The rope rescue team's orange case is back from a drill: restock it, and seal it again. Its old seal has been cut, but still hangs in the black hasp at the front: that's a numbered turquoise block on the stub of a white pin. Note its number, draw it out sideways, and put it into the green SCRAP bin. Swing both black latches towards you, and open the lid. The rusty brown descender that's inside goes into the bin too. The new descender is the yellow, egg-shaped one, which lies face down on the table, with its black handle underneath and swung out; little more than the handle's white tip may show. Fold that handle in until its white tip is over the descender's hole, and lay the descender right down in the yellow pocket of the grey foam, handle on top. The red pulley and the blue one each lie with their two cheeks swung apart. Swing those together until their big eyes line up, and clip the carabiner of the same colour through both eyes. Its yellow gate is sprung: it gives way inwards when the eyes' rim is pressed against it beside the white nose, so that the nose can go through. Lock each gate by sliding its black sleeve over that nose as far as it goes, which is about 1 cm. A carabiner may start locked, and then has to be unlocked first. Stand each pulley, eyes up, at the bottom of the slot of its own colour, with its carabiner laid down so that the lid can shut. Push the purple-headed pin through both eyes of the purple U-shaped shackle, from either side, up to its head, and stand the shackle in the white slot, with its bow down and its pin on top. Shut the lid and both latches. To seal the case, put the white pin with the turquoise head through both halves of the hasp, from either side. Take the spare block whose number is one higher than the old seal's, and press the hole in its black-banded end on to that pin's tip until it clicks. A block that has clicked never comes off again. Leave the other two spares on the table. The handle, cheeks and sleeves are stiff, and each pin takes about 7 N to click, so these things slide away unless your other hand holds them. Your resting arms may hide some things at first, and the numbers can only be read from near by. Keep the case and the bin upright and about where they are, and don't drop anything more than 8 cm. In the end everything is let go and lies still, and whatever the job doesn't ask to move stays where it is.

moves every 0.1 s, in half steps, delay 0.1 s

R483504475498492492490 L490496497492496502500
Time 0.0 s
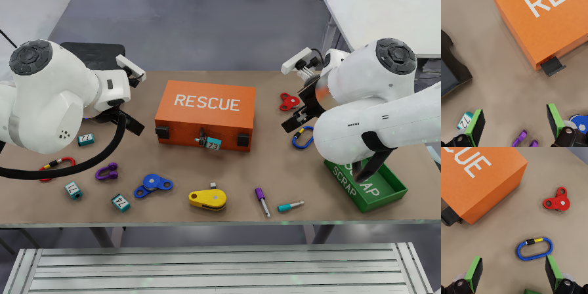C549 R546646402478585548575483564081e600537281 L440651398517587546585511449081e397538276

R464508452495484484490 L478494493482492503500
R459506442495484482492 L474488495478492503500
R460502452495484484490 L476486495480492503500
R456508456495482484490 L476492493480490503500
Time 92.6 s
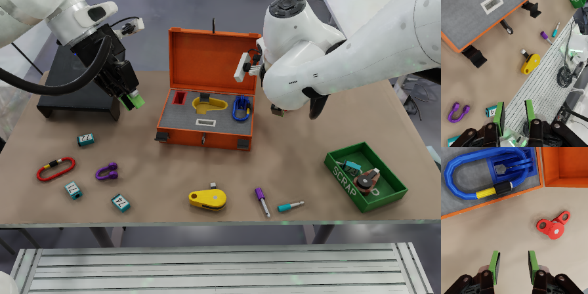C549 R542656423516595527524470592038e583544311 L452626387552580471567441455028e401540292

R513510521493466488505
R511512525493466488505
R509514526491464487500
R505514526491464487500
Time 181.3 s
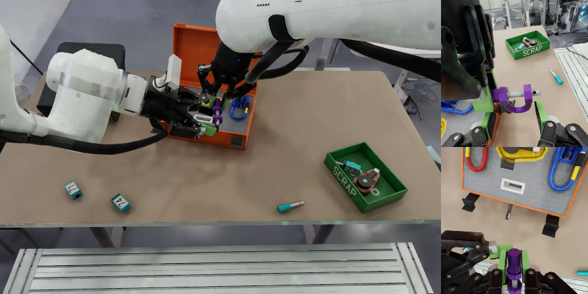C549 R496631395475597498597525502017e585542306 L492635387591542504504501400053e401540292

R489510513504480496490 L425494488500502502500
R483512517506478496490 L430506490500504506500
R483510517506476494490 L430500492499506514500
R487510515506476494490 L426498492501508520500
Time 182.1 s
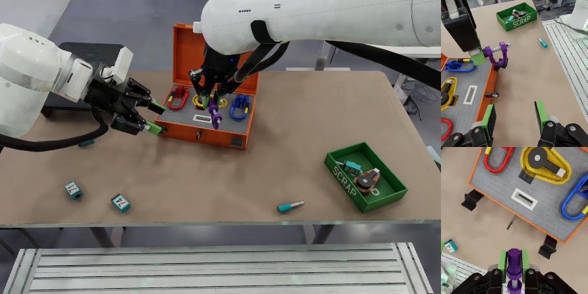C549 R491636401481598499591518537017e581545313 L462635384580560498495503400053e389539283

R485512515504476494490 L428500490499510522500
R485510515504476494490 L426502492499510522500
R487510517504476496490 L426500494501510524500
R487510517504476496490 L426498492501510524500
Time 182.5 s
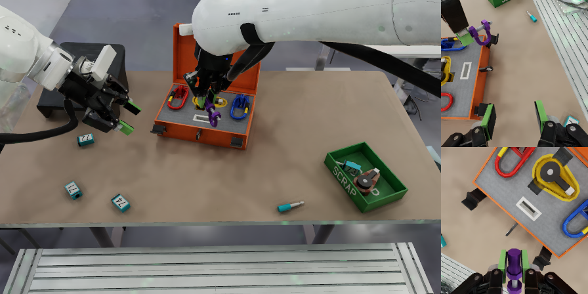C549 R489638404484599500583513553017e578548318 L447635383569572493487503401053e387539279

R485512515502476494490 L424500492501510522500
R487512515502476494490 L426500492499510522500
R485510515502476494490 L426500492499506514500
R487510517504476494490 L428498492500502508500
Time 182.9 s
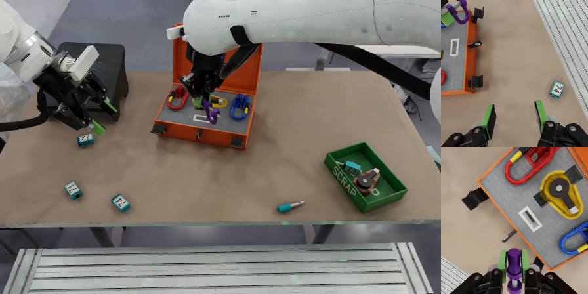C549 R486640407487599499574510566017e575551322 L434635382559580490481501402053e385539277

R485510515502476494490 L424500490
R483512519502472494490 L456500492
R483514523502466494490 L488500497
R479516525502464492490 L504502500
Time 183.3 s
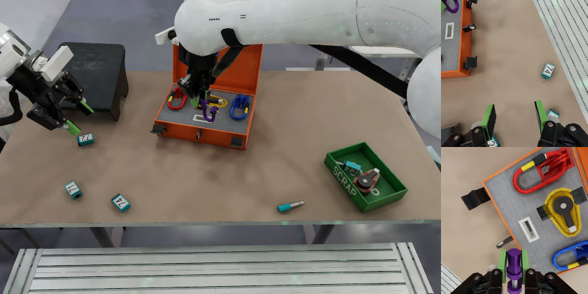C549 R483643412492600500556504582017e571556327 L423635381557581490481501402053e384539275

R479516523502464492490
R479514523502464492490
R483512521502470494490
R489508515500480494490
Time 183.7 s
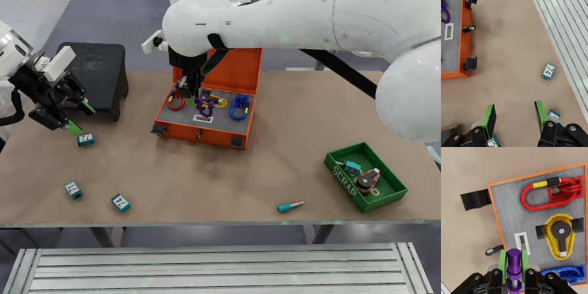C549 R479646416497600501534500594017e567563332 L423635381557582490481501402053e384539275

R491510510500486496490
R494512506500490498490
R494514506500492498490
R496514506500492498490
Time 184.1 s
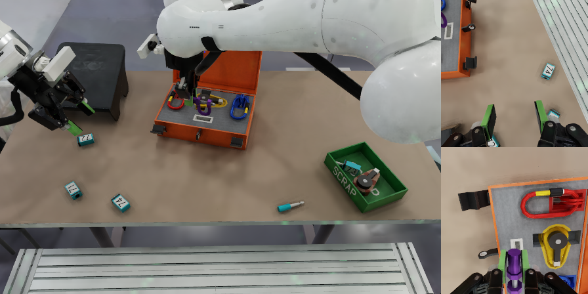C549 R478648418499600501526500597017e565566334 L423635381557582490481501402053e384539275

R494514506500492498490
R496512504500492498490
R496506502
hold
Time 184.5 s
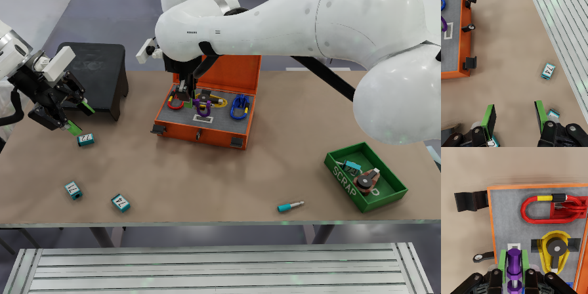C549 R477650419500600501521499598017e564568335 L423635381557582490481501402053e384539275

hold
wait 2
R500508500
R500516498
R498524500
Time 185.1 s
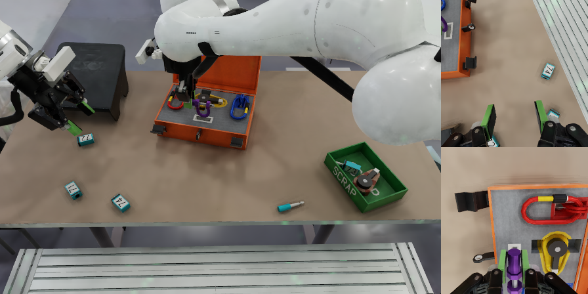C549 R477652418500600500521500598017e563568336 L423635381557582490481501402053e384539275

R498526500
R500526502
R502526502
R502522502
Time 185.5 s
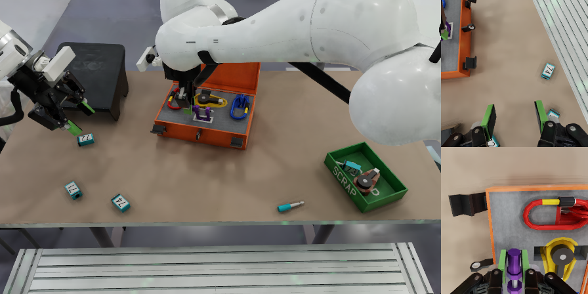C549 R477657418500600500521499598017e563569336 L423635381557582490481501402053e384539275

R500512502
R500508502
R500510502
R500516502
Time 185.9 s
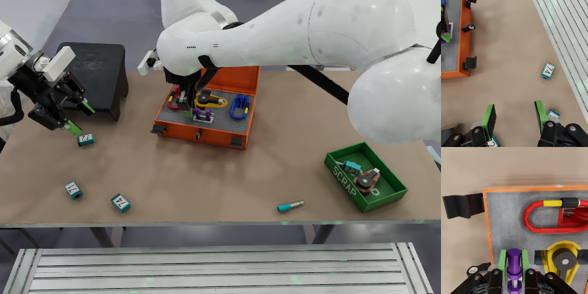C549 R477659418500600500521500598017e563570337 L423635381557582490481501402053e384539275

R500518502
R500512500
R500506500
hold
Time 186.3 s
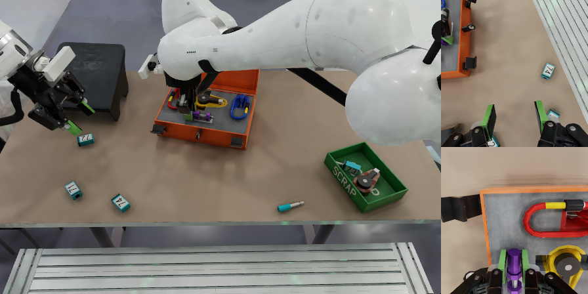C549 R477661418500600500521500598017e563571337 L423635381557582490481501402053e384539275

hold
hold
R502500502500500500514 L499478522
R502500500500500500514 L498456542
R500500500500500500514 L497444554
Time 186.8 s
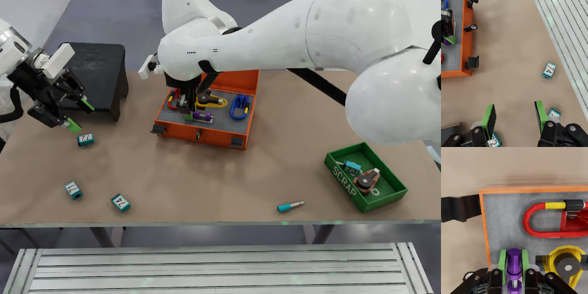C549 R477662419500600501521499598024e563571337 L422631385556582490481501402053e385539277

R500500500500500500507 L500466534
L508476536498498498500
L517470549498496496500
L521460565498496496500
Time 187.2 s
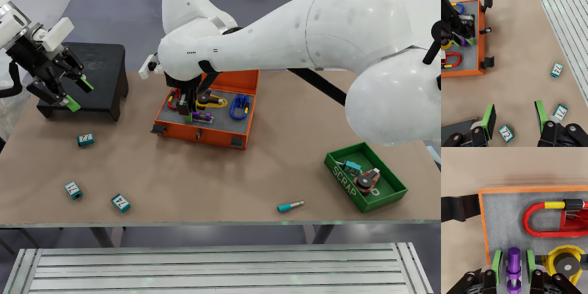C549 R477661419500600501521499598031e562571337 L423624394557581490482500402053e388539284

L514474543
R498482498 L516480539498494492488
R500464498 L524476547497488488488
R500450498 L531472566497486488491
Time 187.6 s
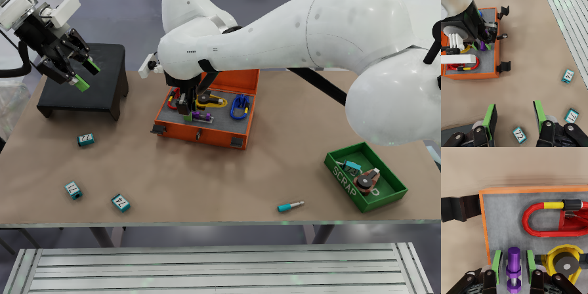C549 R477658419500600501521499598031e563570337 L427618404562578492488499401041e392540292

R502470498 L522482545496492494500
R520482491500500506500 L522484541496490492491
R543484480501500512500 L528480548497486490491
R561472473503500514500 L539480564497486488494
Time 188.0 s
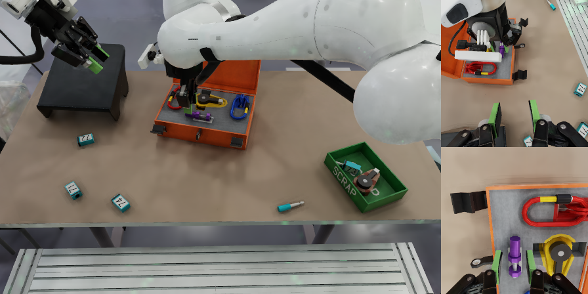C549 R481652418496600501521500598031e566565334 L432614414567574495496497400032e397542300

R541482478502498508500 L528490544496492492500
R535492478503498514500 L526490541496492492491
R543492478503498522500 L530484548497488490491
R572482470505500526500 L543484562495486488493
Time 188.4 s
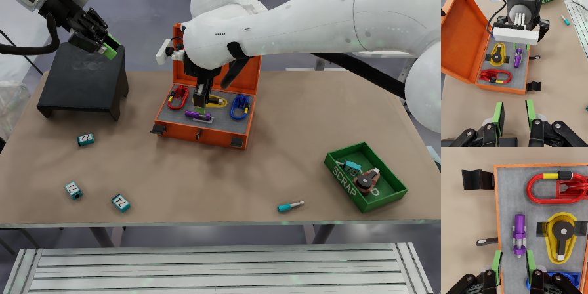C549 R488649414488599503521500598031e575555327 L437612423571571498502495400026e400544306

R548484472503500516500 L532494544496492492500
R535492474503498516500 L528490542497492490491
R543490476503498520500 L534486546495488488491
R569480474505500524500 L545490560495488488491
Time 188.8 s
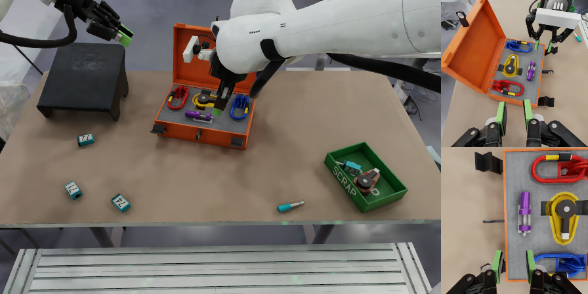C549 R501646409472596506521500598031e585545314 L445610434576565502511490401015e404548314

R545484474503500516500 L534498544496492492500
R531488474503498516500 L530492542496492492491
R541488476505498520500 L536490546495488488491
R568480471507498524500 L551494559495488486494
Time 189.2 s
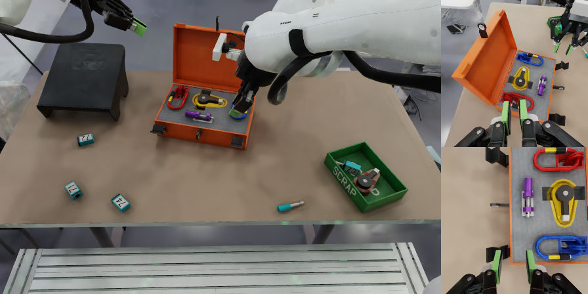C549 R511642404459591509520500598031e590540303 L452609443580559505517485403005e407552321

R543486474503498516500 L536500542496492492500
R535488478501498514500 L530494538496492492495
R545488478501498516500 L538490544495490488495
R568478469503500518500 L553500559495488486495
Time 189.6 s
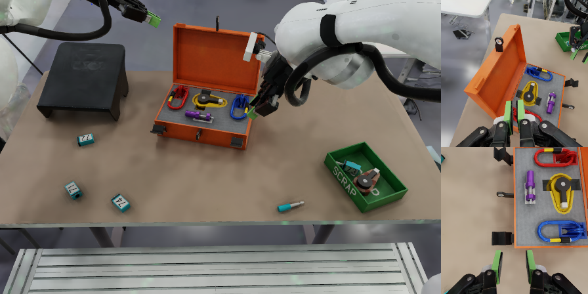C549 R521639400448585510520500598031e594538292 L460608452584554508522480404000e409557327

R541484474503500512500 L538506544496492492500
R509496488 L534496536497492490500
R492504500 L540492538495490488500
R496502504 L557504553493488486500
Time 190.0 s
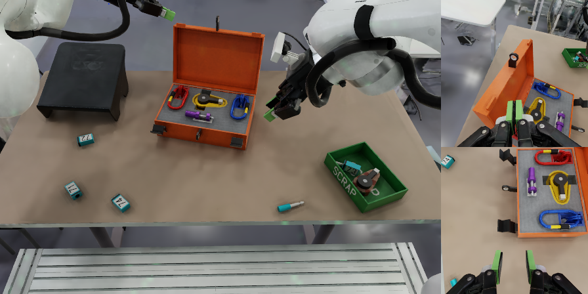C549 R527637396444582512520500598031e596537285 L469609460587548512526475407000e412563333

L542506538494492492500
L536500532498496494500
L542498532498496494500
L562510545498494494500
